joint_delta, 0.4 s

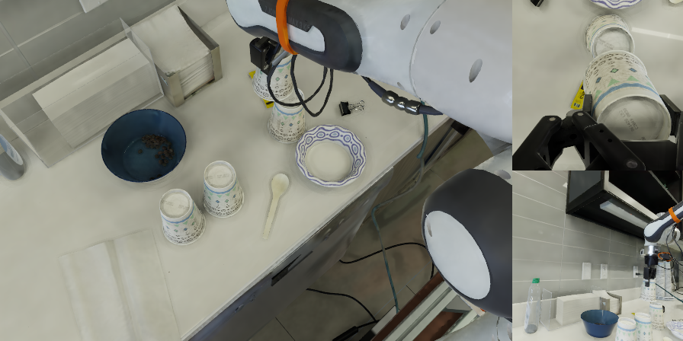R joints -14 6 -3 -108 2 118 -26, 579 -164 208, 4 1 -100, -16 99 0, 66. Camera 165 233 882, 34 -29 -89, -64 -77 0

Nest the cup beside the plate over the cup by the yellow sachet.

R493466493469489473480499
